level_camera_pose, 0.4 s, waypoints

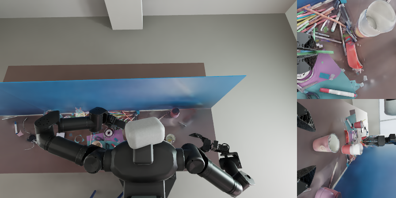R 281 1271 158, -91 31 28, 30 0 95, 77. L -250 1267 262, 16 98 -8, -40 -1 -92, 5. Camera 1380, -1 93 36, 100 1 0
R570818289409531528530500595077 L437817315516598492460499408005

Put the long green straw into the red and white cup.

R570818289409531529530500595077 L420802297559578481469500405003
